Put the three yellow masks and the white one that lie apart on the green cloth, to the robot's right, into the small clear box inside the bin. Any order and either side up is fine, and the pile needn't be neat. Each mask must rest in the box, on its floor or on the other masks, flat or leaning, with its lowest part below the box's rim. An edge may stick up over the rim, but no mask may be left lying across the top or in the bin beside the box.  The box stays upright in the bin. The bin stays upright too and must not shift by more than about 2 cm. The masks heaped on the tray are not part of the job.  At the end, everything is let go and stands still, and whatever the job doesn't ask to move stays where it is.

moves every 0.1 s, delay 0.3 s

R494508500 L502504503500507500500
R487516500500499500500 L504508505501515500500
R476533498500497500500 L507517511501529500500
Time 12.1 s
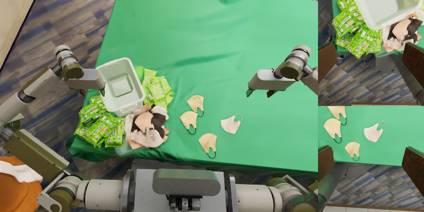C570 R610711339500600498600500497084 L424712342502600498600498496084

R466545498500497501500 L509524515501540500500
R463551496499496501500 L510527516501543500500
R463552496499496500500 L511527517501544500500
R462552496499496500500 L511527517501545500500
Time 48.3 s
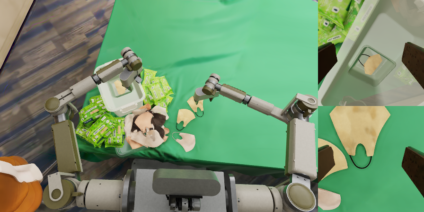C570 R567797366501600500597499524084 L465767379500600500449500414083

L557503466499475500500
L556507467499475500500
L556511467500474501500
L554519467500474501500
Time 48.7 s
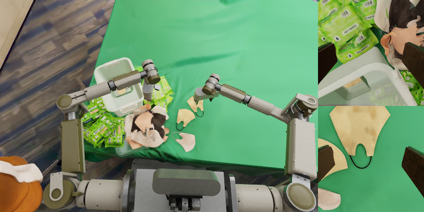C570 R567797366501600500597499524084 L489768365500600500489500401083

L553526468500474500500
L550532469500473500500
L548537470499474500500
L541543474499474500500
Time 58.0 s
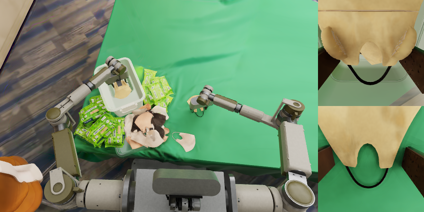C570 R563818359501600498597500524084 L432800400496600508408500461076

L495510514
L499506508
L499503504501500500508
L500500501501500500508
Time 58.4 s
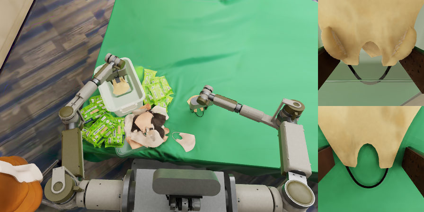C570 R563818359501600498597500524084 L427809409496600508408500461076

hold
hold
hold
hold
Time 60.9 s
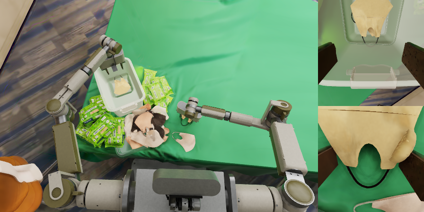C570 R540816341500600499583500444076 L431770407497600507408500460083

R500499500500500500508 L549501456500494499500
L549502457500495499500
L549502455499495500500
R500492501 L549502456499494499500
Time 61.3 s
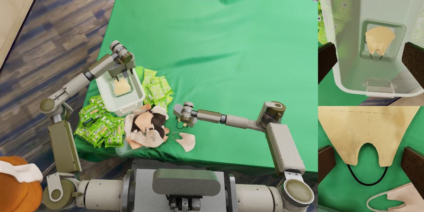C570 R536817338500600499577500436082 L450764390497600507413501450083

R500484501 L550502455499494499500
R507468504 L550502455499494500500
R513456507 L551501455500494500500
R531464518501502500500 L550503456500494499500
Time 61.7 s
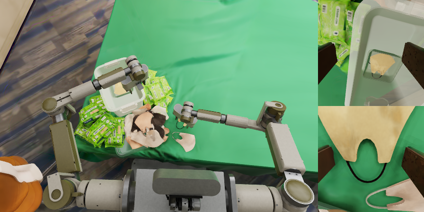C570 R535814337500600498577499436084 L471764369497600506421501439083

R549474526 L550504455499495499500
R555478528501503500500 L549509455499494500500
R556479530501504500500 L549515456499494500500
R556480529500504499500 L548523456499494499500
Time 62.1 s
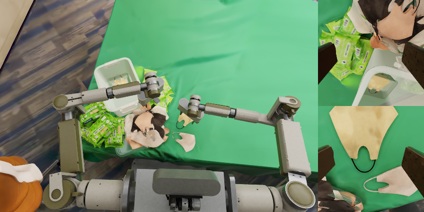C570 R548799343500600499576499435084 L492765350498600505428501431083

R555481528500503499500 L545528458499494499500
R554481527501503500500 L544534459499494500500
R553481527501504500500 L542538461499494500500
R540486520 L537543465499494499500
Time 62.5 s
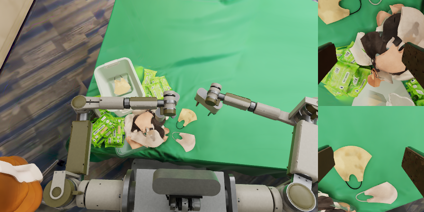C570 R571791353500600499574499432084 L512775331498600503436501423083

R526490513 L531547469498493499500
R511495505 L519550480498494500500
R503498502 L508551490499495500500
R500500500 L502544495499496500500
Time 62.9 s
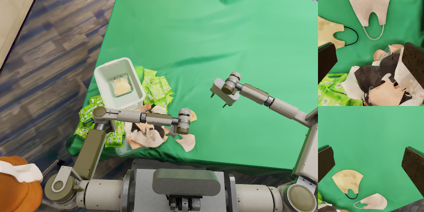C570 R588785361500600500571500430084 L525790318498600502444501417083

L500537496499497500500
L500523497
L500512498
L500504500
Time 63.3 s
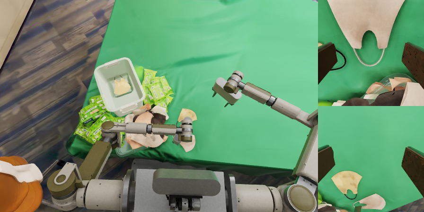C570 R589785362500600499571500430084 L529810314498600501450500413083

hold
hold
hold
L502504498
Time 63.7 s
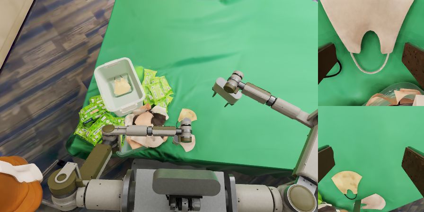C570 R589785362500600499571500430084 L528815314497600501451500413083

L503507497500498499500
L504506497
L505504497
L503503498
L501503499
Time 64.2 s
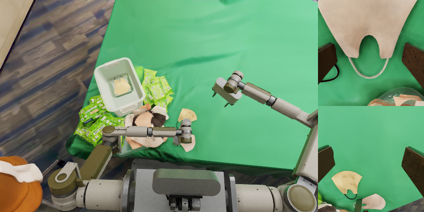C570 R589785362500600499571500430084 L529817313498600501452500412083

hold
hold
hold
hold
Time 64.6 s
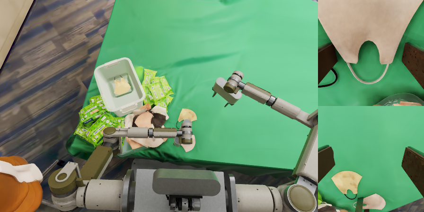C570 R589785362500600499571500430084 L530818312498600501452500412083

hold
hold
L500500500501501500490
L500500500501501500490
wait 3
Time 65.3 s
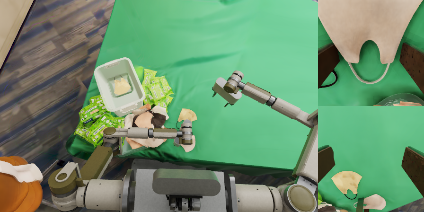C570 R589785362500600499571500430084 L530818312498600501451500413077

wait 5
L500497500
L500494500
L500488500
L500484501
L501482501
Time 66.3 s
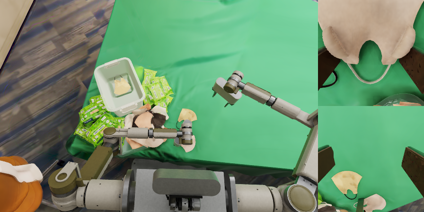C570 R589785362500600499571500430084 L530818312498600501452500412076

L500480501
L500489501
L500497501
hold
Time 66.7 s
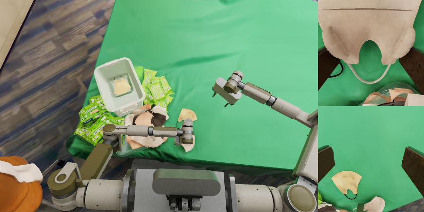C570 R589785362500600499571500430084 L531811312498600501452500412076

hold
L500493500
L500487499
L497468498500503500500
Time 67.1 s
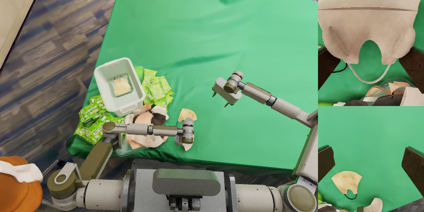C570 R589785362500600499571500430084 L531809312499600502451501413076

L493451496500506500500
L488443501502508500500
L483441504502510501500
L470451514502510501500
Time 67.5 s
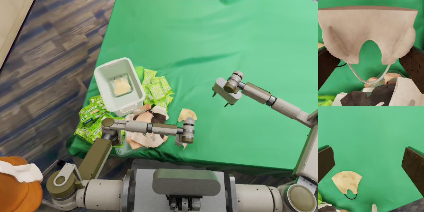C570 R589785362500600499571500430084 L531799310499600501449500414076

L459461524502510501500
L452469530502509501500
L451475533502509501500
L450477534501509501500
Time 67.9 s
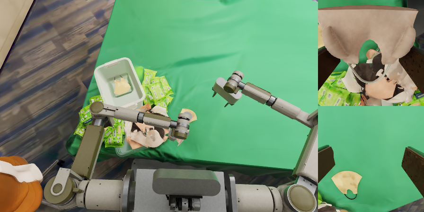C570 R589785362500600499571500430084 L521776313498600502436501423076

L449477534501508501500
L450478533501508501500
L450478532501508500500
L448480533501508500500
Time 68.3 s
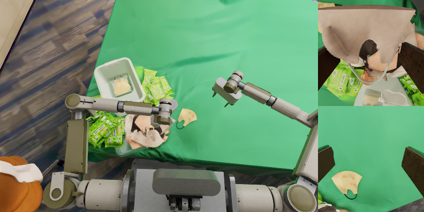C570 R589785362500600499571500430084 L500766327497600504425500433076

L448482533501509501500
L448486532501509501500
L448490533501508501500
L447494533501507501500
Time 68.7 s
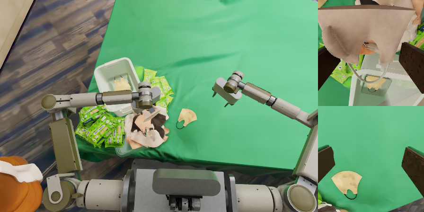C570 R589785362500600499571500430084 L479757342497600505416501445076

L448496532501508501500
L462498523501506501500
L476500515500502501500
L488500507
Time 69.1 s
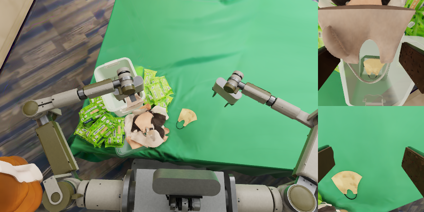C570 R589785362500600499571500430084 L458753356497600507409500458076

L497500501
hold
hold
hold
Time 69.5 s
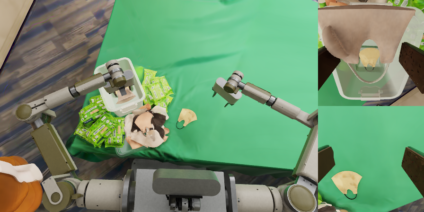C570 R589785362500600499571500430084 L448752363496600508408499461076

hold
hold
L496503509
L492505519501501500500
L485516533
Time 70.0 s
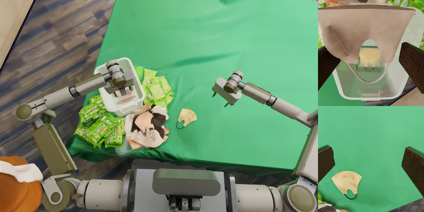C570 R589785362500600499571500430084 L448752362496600508408499461076

L480526545
L485542536
L490554523
L492559516
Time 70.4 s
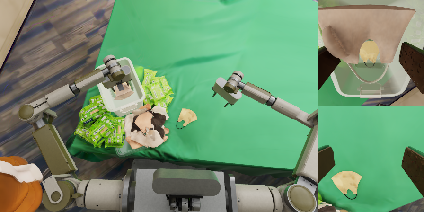C570 R589785362500600499571500430084 L442759376496600509408500461075

L493561513
L492554517
L489548522
L487535528
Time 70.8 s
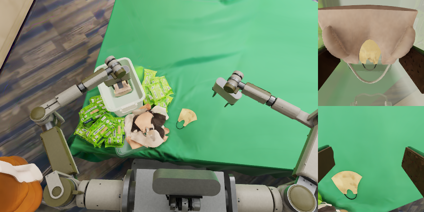C570 R589785362500600499571500430084 L439783385496600509408500461075

L486522531
L487520530
L489521528
L490518524
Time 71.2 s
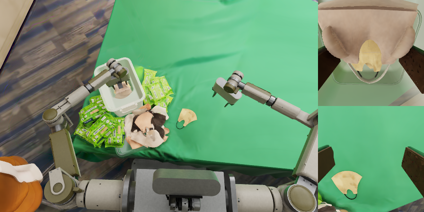C570 R589785362500600499571500430084 L434798395496600508408499461075

L492515521
L495510514
L498505508
L499502504500500499508
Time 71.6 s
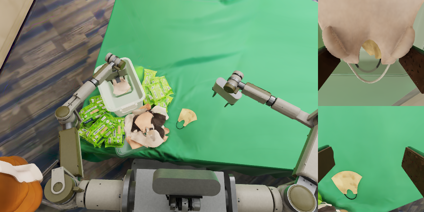C570 R589785362500600499571500430084 L428805408496600509408499461075

L501500501500500499508
hold
hold
hold
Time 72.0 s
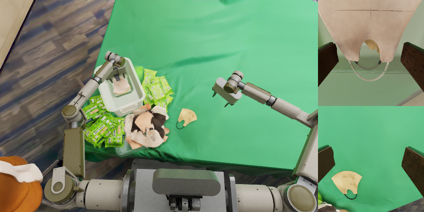C570 R589785362500600499571500430084 L428807411497600508408500461083

hold
L500489500
L500477500
L499456501
L499440501
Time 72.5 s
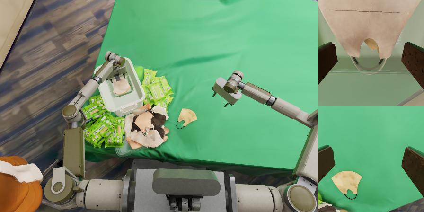C570 R589785362500600499571500430084 L428807411497600508408500462083

L499433502
L500433501
L515443492501494500500
L529450482501487499500
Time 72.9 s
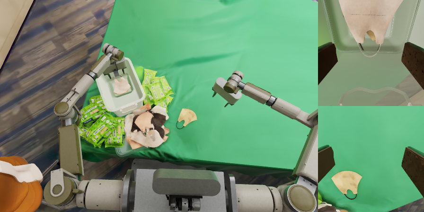C570 R589785362500600499571500430084 L429787410497600507407500462083

L542473473500482498500
L552494466500478498500
L555501464500477498500
L555502463499477498500
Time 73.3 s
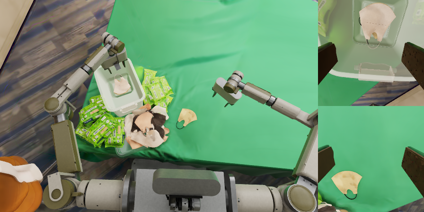C570 R589785362500600499571500430084 L438764405497600508414501448083

L554502464499477498500
L556503463500478499500
L557503462500477499500
L556502463499478498500
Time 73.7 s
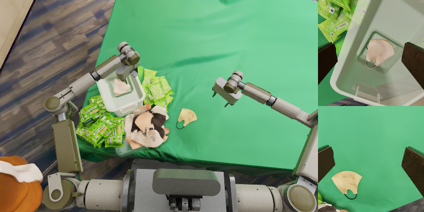C570 R589785362500600499571500430084 L459764389497600506440503420083

L556502463499477499500
L556503463500477499500
L557509462500477499500
L554514463499477499500
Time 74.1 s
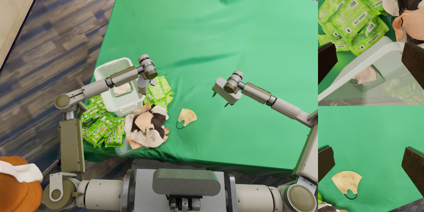C570 R589785362500600499571500430084 L486765370497600504478503402083

L553521464499477499500
L552528465499476499500
L550535466499476499500
L546539469499477499500
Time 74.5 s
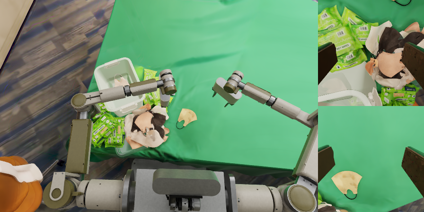C570 R589785362500600499571500430084 L506769355497600503511503401083

L540545472499477500500
L535549475499476500500
L522552482498478499500
L509552491498481500500
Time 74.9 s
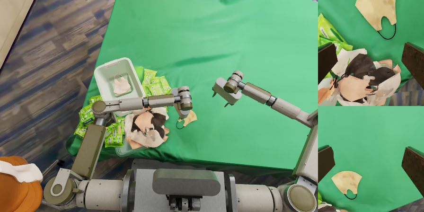C570 R589785362500600499571500430084 L526785342498600501547502412083

L503545494499486500500
L502537497499490500500
L500524499499495500500
L499512499
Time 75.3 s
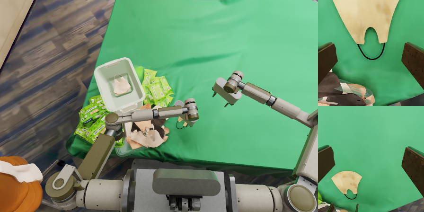C570 R590785362500600499571500430084 L534806337498600499572501431083

L500504499
hold
hold
hold
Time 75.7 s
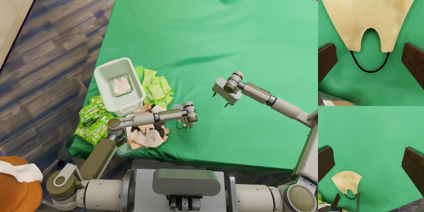C570 R590785362500600499571500430084 L534815336498600498577500436083

L502504502
L505507503501500501500
L505505503
L505503504
L503503503
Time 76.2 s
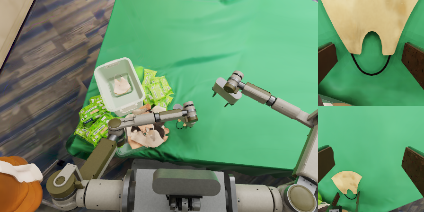C570 R590785362500600499571500430084 L534817337498600499577501436083

L501503500
hold
hold
hold
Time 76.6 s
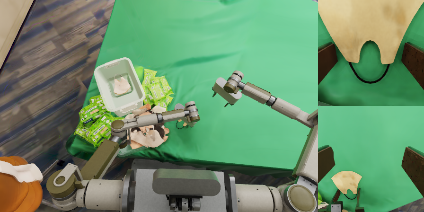C570 R590785362500600499571500430084 L536818338497600499577502436083

hold
hold
L500500499499500499500
L500500499499500499491
L499500501500499500491
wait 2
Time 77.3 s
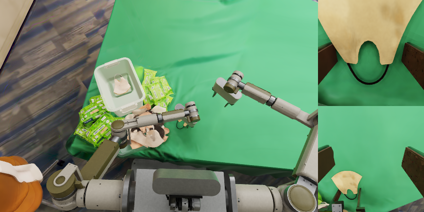C570 R590785362500600499571500430084 L536818338498600499577501436080

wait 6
L500497500
L500494500
L501489499
L500485500
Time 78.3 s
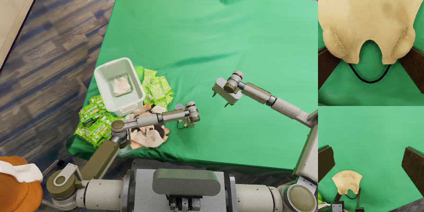C570 R590785362500600499571500430084 L537818337498600498577500436076

L500482501
L500480501
L499489501
L499498501
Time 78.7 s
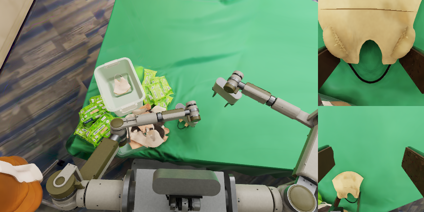C570 R590785362500600499571500430084 L537813337498600498577500436076

hold
hold
hold
L500492500
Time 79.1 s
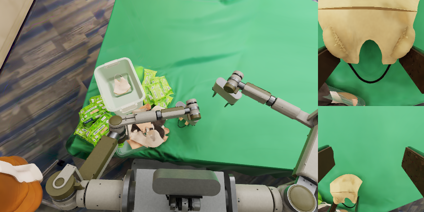C570 R590785362500600499571500430084 L537809338498600499577500436076

L500485501
L497465498501512500500
L493446495501523500500
L485441498501529500500
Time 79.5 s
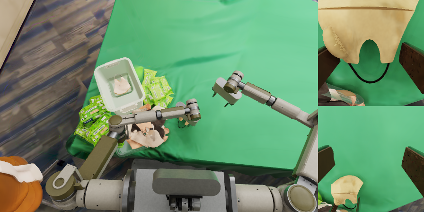C570 R590785362500600499571500430084 L537807337498600498577500436076

L478439500502533500500
L463451508502533500500
L450462515502533501500
L442469519501531501500
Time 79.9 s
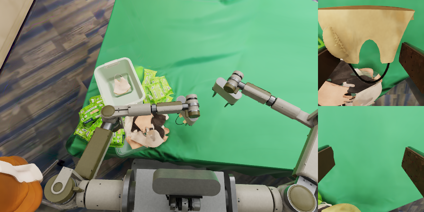C570 R590785362500600499571500430084 L531782335498600500542501409076

L440473520501530501500
L439475521502530501500
L441475519501530502500
L440476519501530502500
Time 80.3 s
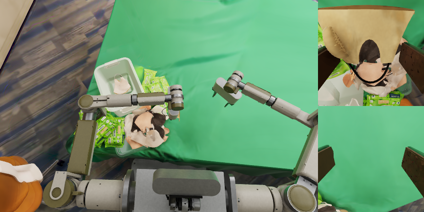C570 R590785362500600499571500430084 L511769341498600502498502400076

L439478520501530501500
L438482519501530502500
L438485519501530502500
L437491519500530502500
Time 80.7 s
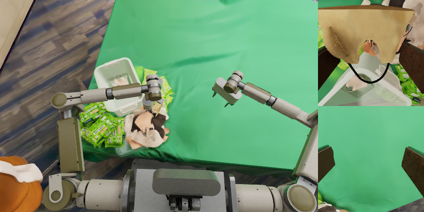C570 R590785362500600499571500430084 L486759350497600505451503413076

L438495519500529503500
L454497514501521502500
L469499509501513501500
L485500504500506501500
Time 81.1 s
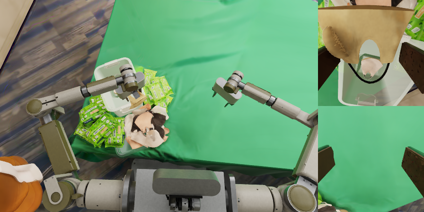C570 R590785362500600499571500430084 L460754359497600507415501447076

L497500501
hold
hold
hold
